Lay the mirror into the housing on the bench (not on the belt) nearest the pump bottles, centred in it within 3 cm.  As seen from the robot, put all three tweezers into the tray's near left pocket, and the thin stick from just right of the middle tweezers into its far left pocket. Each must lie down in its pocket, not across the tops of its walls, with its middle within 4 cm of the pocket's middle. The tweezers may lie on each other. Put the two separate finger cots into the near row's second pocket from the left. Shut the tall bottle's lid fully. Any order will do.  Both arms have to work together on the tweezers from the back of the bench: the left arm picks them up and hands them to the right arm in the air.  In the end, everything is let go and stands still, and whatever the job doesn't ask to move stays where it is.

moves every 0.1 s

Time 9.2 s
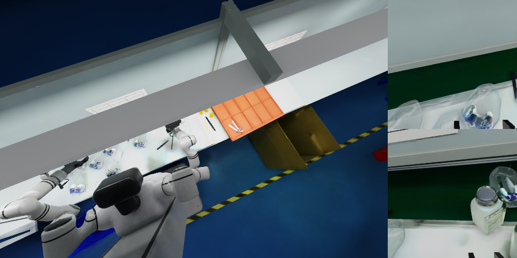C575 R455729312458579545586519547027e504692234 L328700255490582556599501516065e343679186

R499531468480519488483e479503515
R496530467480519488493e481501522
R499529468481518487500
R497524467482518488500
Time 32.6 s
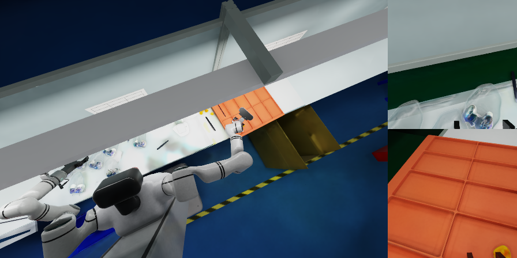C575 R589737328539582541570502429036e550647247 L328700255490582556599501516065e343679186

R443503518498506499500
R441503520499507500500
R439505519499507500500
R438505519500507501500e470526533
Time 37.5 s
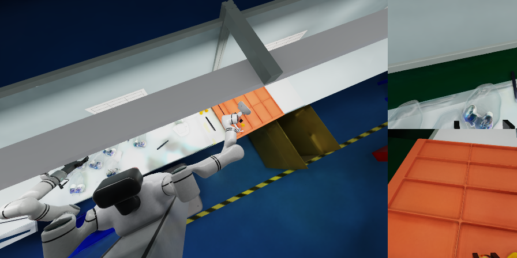C575 R590737336545582534561500421021e543655258 L328700255490582556599501516065e343679186

R530520488
R512524495
R502524498
R497518501
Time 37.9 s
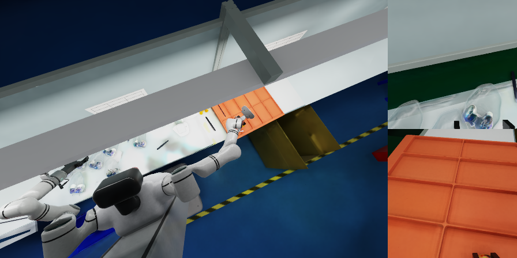C575 R598746333545582535561500420021e540659259 L328700255490582556599501516065e343679186

R498513499
R499506500500499500514
R499503500500499500512
R500501499499500499510
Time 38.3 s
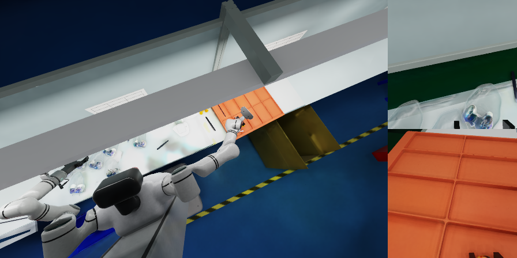C575 R598748333545582536561501421031e539660260 L328700255490582556599501516065e343679186

R500501498
hold
hold
hold
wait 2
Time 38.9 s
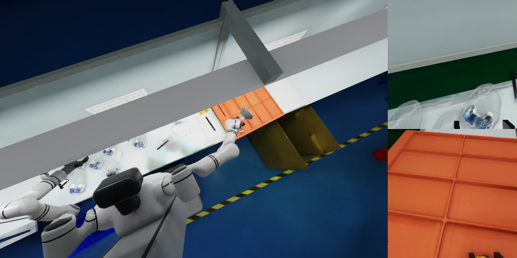C575 R598748332546582535561500421032e539660260 L328700255490582556599501516065e343679186

hold
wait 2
R500494501499494499500
R500487501498487499500
R503479497496481497500
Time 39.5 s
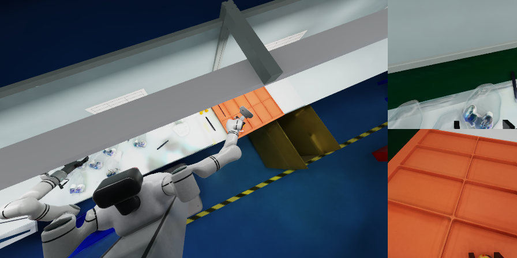C575 R596745333542582539572496431032e542658256 L328700255490582556599501516065e343679186

R504474495495476496500
R501477490495473496487
R500482485495474496487
R497491477494474496492
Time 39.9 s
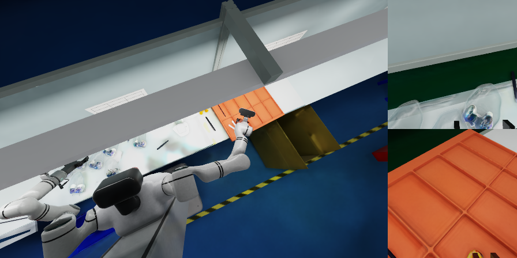C575 R595738330531583546592487462021e548653247 L328700255490582556599501516065e343679186

R494496474495473496500
R493502470494473496500
R492505469494474497500
R491505470494475498500
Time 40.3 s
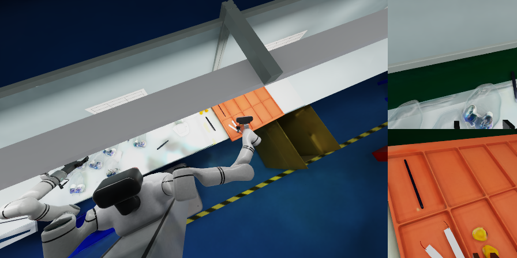C575 R591738318515586548597477511020e550651237 L328700255490582556599501516065e343679186

R492504471495477497500
R494503480497483498500
R496503485497489499500
R498500494499496500500
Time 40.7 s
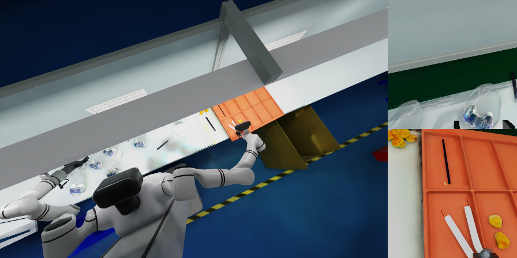C575 R588740310506589546591476534020e550652234 L328700255490582556599501516065e343679186

R500499498
R502499500
hold
hold
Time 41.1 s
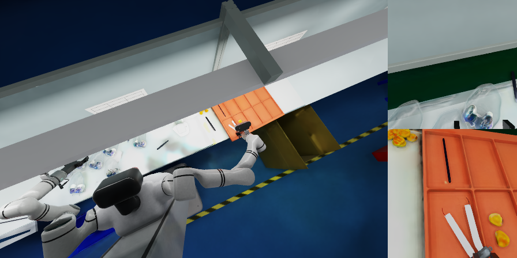C575 R589740310506589546591476534020e550652234 L328700255490582556599501516065e343679186

hold
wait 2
R495501509500499499500
R490502518500498499500
R486502525501496498500
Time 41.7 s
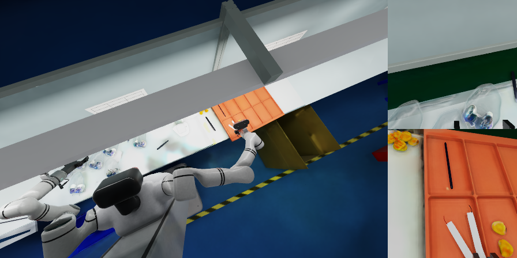C575 R586740315506588547590475535020e550652237 L328700255490582556599501516065e343679186

R487502526501496498500
R489507522500497498500
R493511519500498498500
R498513510
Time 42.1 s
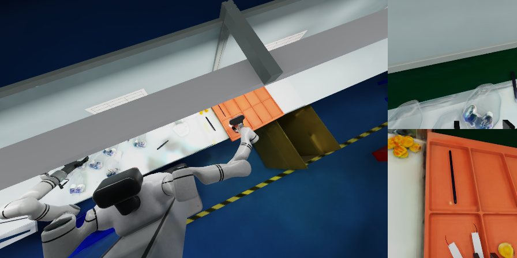C575 R583743323507588547588472539020e548655243 L328700255490582556599501516065e343679186

R500513504
R502513501
R502511502
R501507502
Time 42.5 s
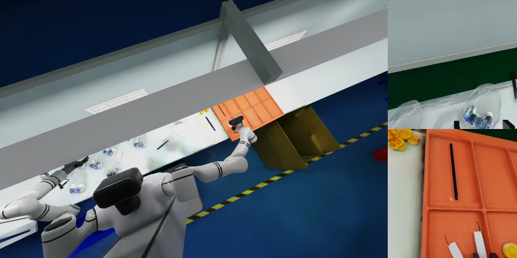C575 R584748324507588547588472539020e546657247 L328700255490582556599501516065e343679186

R500505502
R500504502
R500504501
R500502501500500501480
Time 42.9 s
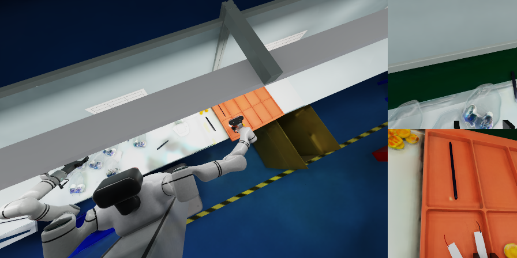C575 R584749324507588547588472539015e545658248 L328700255490582556599501516065e343679186

R499502500500500501481
R498501499500500501489
R497501499500500501489
R497502499500500500489
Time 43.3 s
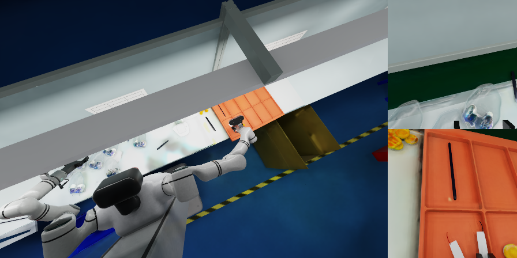C575 R584749325507587548588472538011e545658249 L328700255490582556599501516065e343679186

R498496499
R499490498
R503491498
R505495500
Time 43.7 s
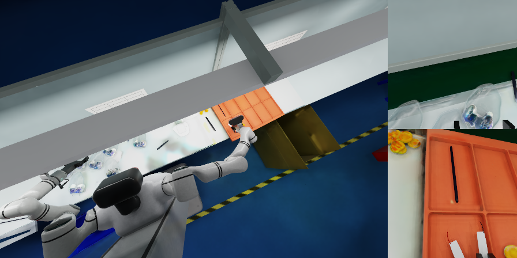C575 R583747324506588548588473539011e546657247 L328700255490582556599501516065e343679186

R503498500
R503497501
R503497501
R503498501
R502499500
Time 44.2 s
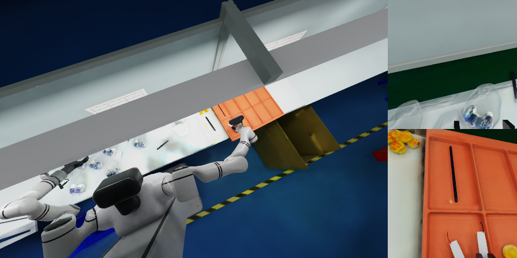C575 R584747324507588548588472539011e546657246 L328700255490582556599501516065e343679186

R502499500
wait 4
R499485500
R497471500
R478467495498501502490
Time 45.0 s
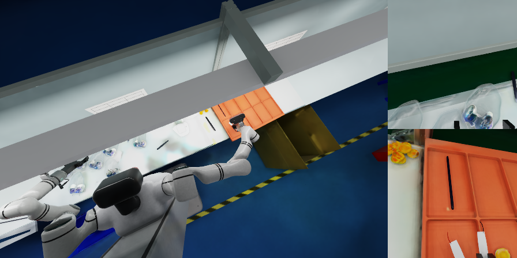C575 R581739325506588548589473537011e549653242 L328700255490582556599501516065e343679186

R458471489496504504490
R444484486495503504490
R441494484495504503490
R437498484495504504490
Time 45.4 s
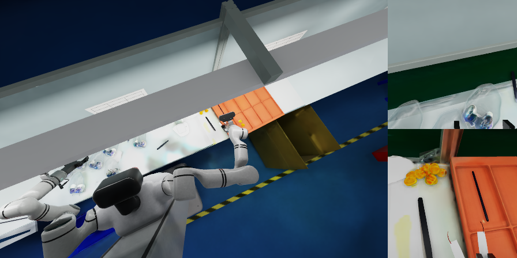C575 R557733320503591542594483530011e552645235 L328700255490582556599501516065e343679186

R437497486496504504490
R436498486496504504490
R435498487496504505490e496514509
R434497489496504505490e494520514
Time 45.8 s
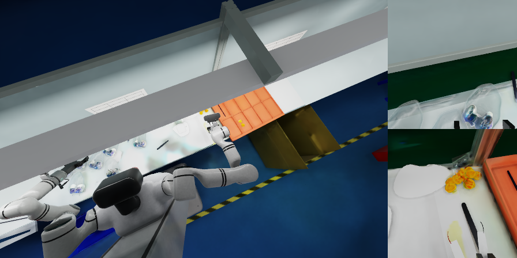C575 R531731314500593537597492522011e552646237 L328700255490582556599501516065e343679186

R433497489496505506490
R432497489496504506490
R432497489497504505490
R431498488497504506490
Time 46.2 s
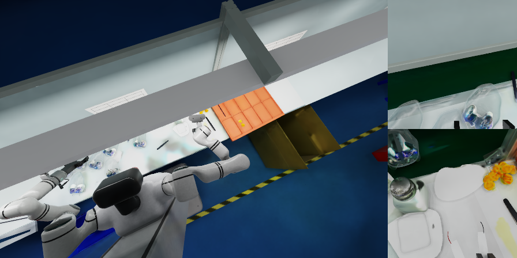C575 R504731309495595531599501512011e546655248 L328700255490582556599501516065e343679186

R430498488497504506490
R431499486496504506490e462536538
R429498484496504506490e454537535
R430500481498502502490
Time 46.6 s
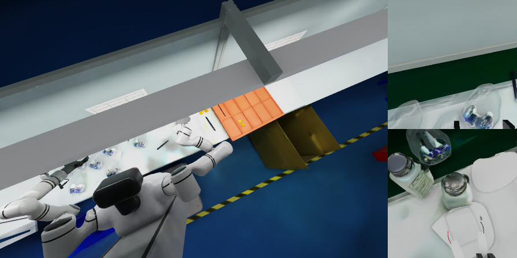C575 R477731303492596527600508503011e530667263 L328700255490582556599501516065e343679186

R430501481500499498490
R430501480501498496490
R430501478501498495490
R431502475500499496490
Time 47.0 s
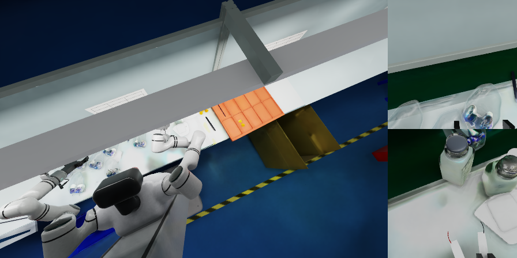C575 R451732295498596528600501502011e499674276 L328700255490582556599501516065e343679186

R432503474500499496490
R433504472500499495490e422490501
R433504471500499495490e425482495
R436503473500498496490
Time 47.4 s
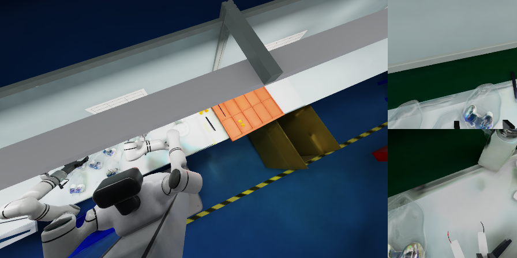C575 R425734285506596528600494500011e468671275 L328700255490582556599501516065e343679186

R439503473500498496490
R453502478500498497490
R466501483500498498490e465477488
R484501491e483484497
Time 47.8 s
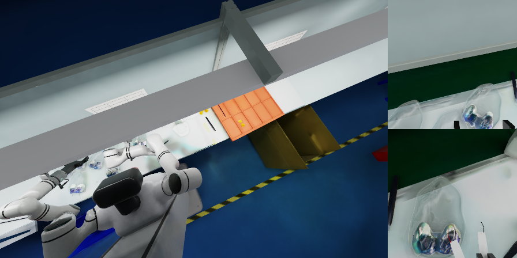C575 R408735278509596527600490501011e451664269 L328700255490582556599501516065e343679186

R494499498
hold
hold
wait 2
R495503510501505502490
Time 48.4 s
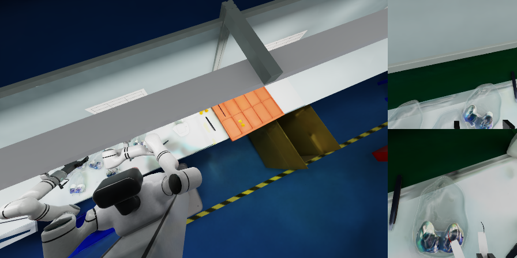C575 R407735278509596528600490500011e449662269 L328700255490582556599501516065e343679186

R489505520503509504490
R482507533505513506490
R477509539505516508490e489484501
R481511533505514507490e489485500
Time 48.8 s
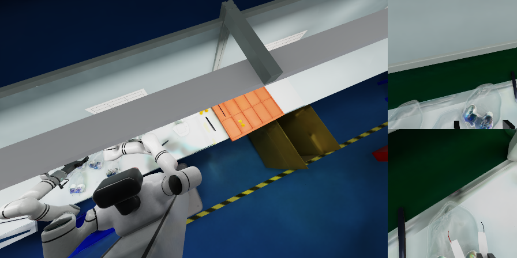C575 R400739291507595532598500480011e447659268 L328700255490582556599501516065e343679186

R486512524504510505490
R491515513502505502490
R494516505
R497513500
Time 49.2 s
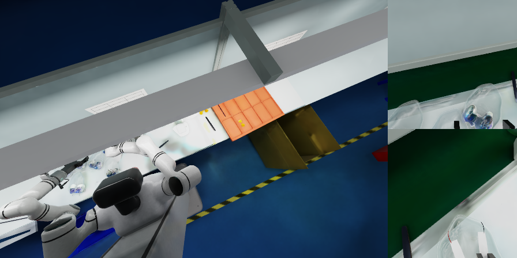C575 R397744297506594534596503474011e443657266 L328700255490582556599501516065e343679186

R499510498
R499505498499500501514
R499502498499500501512
R500501499500500500509
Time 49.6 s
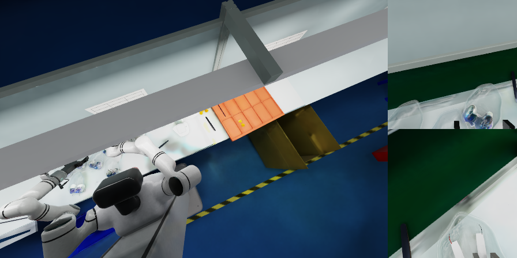C575 R397746297506594534596504474021e443656266 L328700255490582556599501516065e343679186

hold
hold
hold
hold
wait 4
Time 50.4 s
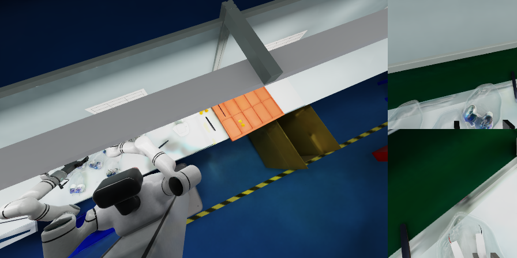C575 R397746297506594534597503474021e443656266 L328700255490582556599501516065e343679185

R501488497 L502503503499506503461
R503477494 L505506505498512507461
R515472482497503501500 L508511508497518511473e496495485
R526472470493505502500 L509514511497523514492e495494484
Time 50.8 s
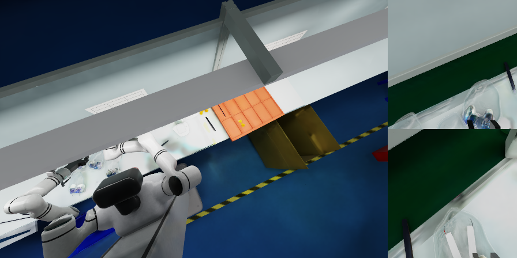C575 R400737290505595531596504472021e448655272 L331703258492583556599514494028e343678183

R536474472489508502510e531496532 L510515512496526515500
R540475479488511503510e536495532 L511516514496526515500
R537477496486513504507 L512516515496526515500
R532480508483515505500 L512516515496526515500
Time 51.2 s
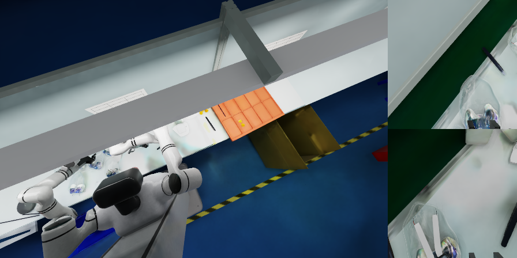C575 R414728282503599511590502457031e461655283 L336710264495585553583533455027e342677182

R525485513487513504500 L512515516496527516500
R518490510491509503500 L512515516496527516500
R508495504495504501500 L511514516497527515500
R504498503 L511513515497526515500
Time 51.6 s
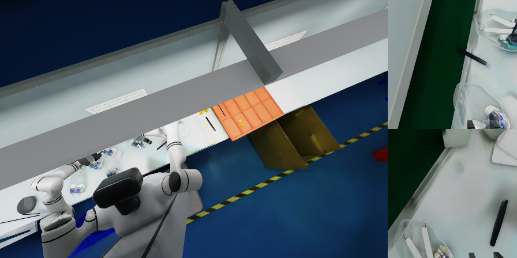C575 R419724286500600500585500447031e470654288 L342717270497587550549545425027e340675186

L511512515496526516500
L511511515496527516500
L511510517498527516500
L512511517499527516500
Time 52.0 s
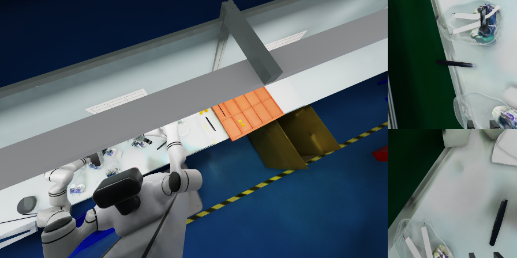C575 R419724286500600500585500447031e470654288 L347722276496588547504547412027e337673192

L513512518499528515500
L513511518500528515500
L513510518501527516500
L514510518501527516500
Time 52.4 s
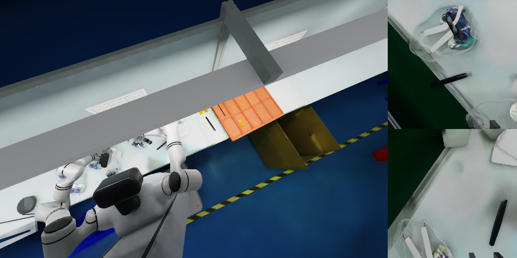C575 R419724286500600500585500447031e470654288 L353728283496587549457542420027e336671197

L515509520500527515500
L516509522500527515500
L517510523501528515500
L518512522501528515500
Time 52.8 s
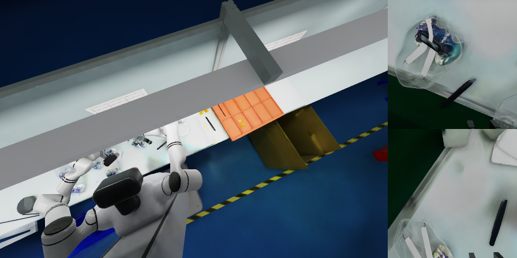C575 R419724286500600500585500447031e470654288 L359733291496587550421528446027e336668205

L517514520500528515500
L517515520500528515500
L514516519501526514500
L513517517501525513500
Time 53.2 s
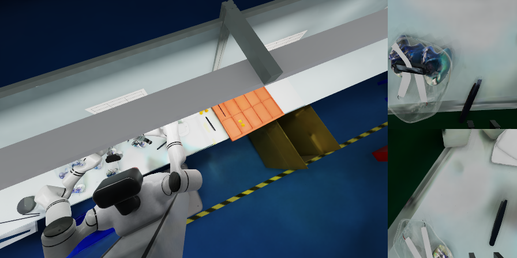C575 R419724286500600500585500447031e470654288 L365740298498586551402508483027e338666212

L509514512500518510500
L508509509500512506500
L505504505500506503500
L502501501
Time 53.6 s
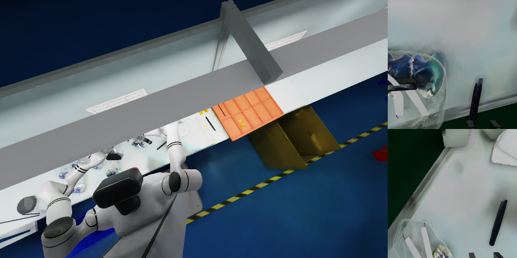C575 R419724286500600500585500447031e470654288 L367743301498586551400500497027e339665216

hold
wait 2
L501508497500502500500
L500516495501503500500
L499520498
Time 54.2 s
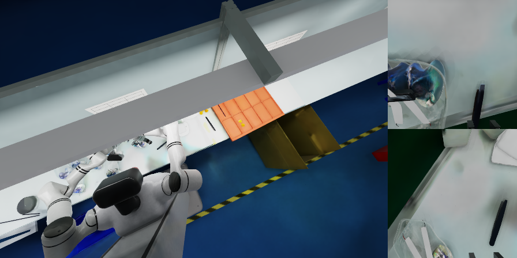C575 R419724286500600500585500447031e470654288 L368746300500585552400500500027e339666214

L499520503
L502517508
L501515509
L502509508
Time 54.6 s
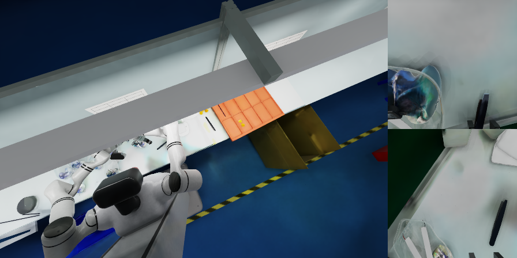C575 R419724286500600500585500447031e470654288 L367753303499585552400500500027e342669216

L502506504
L502505502500500499489
L501505500500500499489
L501503499499500500493
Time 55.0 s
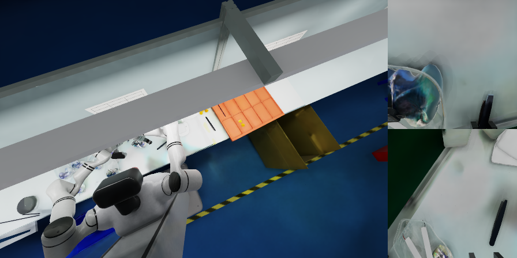C575 R419724286500600500585500447031e470654288 L367755304500585552400500500018e343670216

L500502499
L500502499
L500502498
L499502498
L499502498
L500502498
L500502498
L499501498
L499501498
L499502498
L499502498
L499501498
L499503498
L499506498
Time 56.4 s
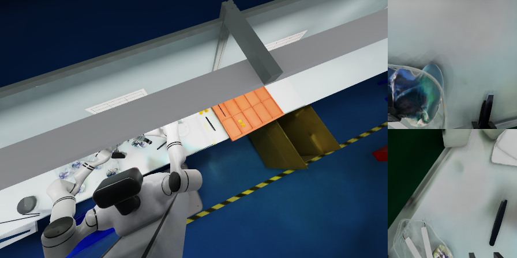C575 R419724286500600500585500447031e470654288 L368755304500585552400500500016e344670217

L499505498
L500500500500500500500
L500500500
hold
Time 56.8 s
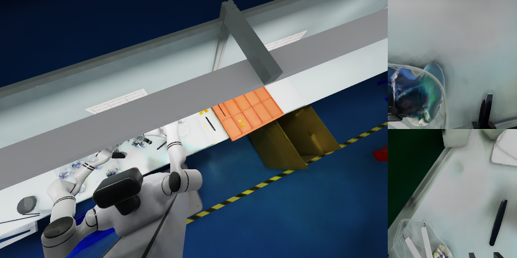C575 R419724286500600500585500447031e470654288 L368755304500585552400500500015e344670217

hold
hold
L499501499500500500491
L500502499500500500491
